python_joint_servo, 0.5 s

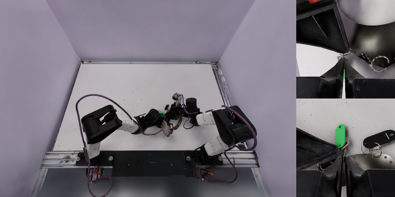R joints 15 93 23 32 -41 3, 269 -115 27, 40 78 -47, 66 -61 -44, 2. L joints -60 111 46 33 0 62, 260 -86 30, 42 -73 -54, -64 19 -75, 3. Camera -110 11 854, 52 -1 -86, -1 -100 0
right.servo_j([0.262, 1.617, 0.399, 0.553, -0.709, 0.055])
right.gripper.move(0.002)
left.servo_j([-1.051, 1.932, 0.801, 0.571, 0.004, 1.083])
left.gripper.move(0.003)

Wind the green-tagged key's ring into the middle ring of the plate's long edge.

right.servo_j([0.267, 1.615, 0.395, 0.557, -0.704, 0.059])
right.gripper.move(0.000)
left.servo_j([-1.049, 1.915, 0.773, 0.580, 0.005, 1.083])
left.gripper.move(0.000)
